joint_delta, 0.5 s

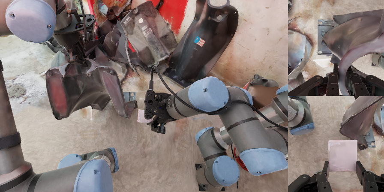R joints 12 -55 -108 -86 71 8, 148 4 427, 25 39 -89, 97 -5 25, 49. L joints -75 -69 -72 -124 83 100, 309 259 552, 11 -10 -99, -99 -8 -10, 16. Camera -134 40 980, 57 -2 -82, 1 -100 3

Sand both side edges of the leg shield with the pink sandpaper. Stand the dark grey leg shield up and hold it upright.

R499488510496512509489 L488500495510493531484
